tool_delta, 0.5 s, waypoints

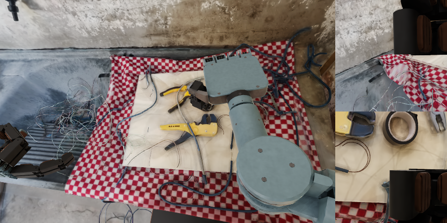R 51 423 242, -3 99 -11, -37 -11 -92, 76, tips -75 -63 115, -93 -150 119, -70 -164 115, -14 -82 61, 5 -92 53. L -421 399 138, 12 35 93, 99 2 -14, 147, tips -81 47 121, -118 210 87, -92 222 82, -12 82 61, 8 92 52. Camera 604, -14 90 42, 99 16 0

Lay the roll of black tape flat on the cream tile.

R519503478500500495525t499506503i491483497m491483496r500500500l500500499 L500500500m500500500r500500500l500500500
